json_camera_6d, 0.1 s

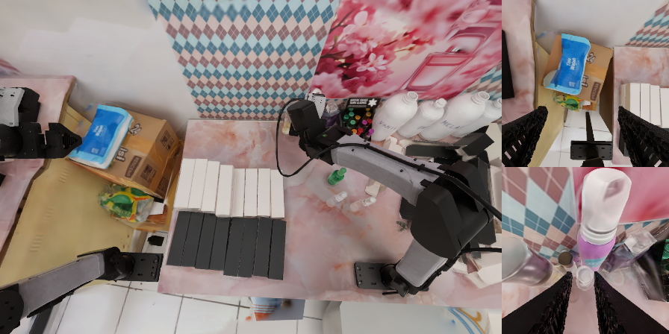R 184 -164 693, 16 -52 84, 98 16 -9, 31. L -431 -59 455, 3 -14 99, 100 1 -3, 94. Camera 705, -2 -36 -93
{"right": {"position": [0.184, -0.164, 0.693], "rotation": [0.085, -0.838, -0.538, 0.983, 0.157, -0.090], "gripper": 0.031}, "left": {"position": [-0.431, -0.059, 0.455], "rotation": [0.005, -0.991, -0.137, 1.000, 0.009, -0.030], "gripper": 0.094}}

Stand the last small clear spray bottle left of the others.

{"right": {"position": [0.187, -0.162, 0.707], "rotation": [0.071, -0.833, -0.548, 0.985, 0.144, -0.091], "gripper": 0.031}, "left": {"position": [-0.431, -0.059, 0.454], "rotation": [0.005, -0.990, -0.138, 0.999, 0.010, -0.031], "gripper": 0.094}}
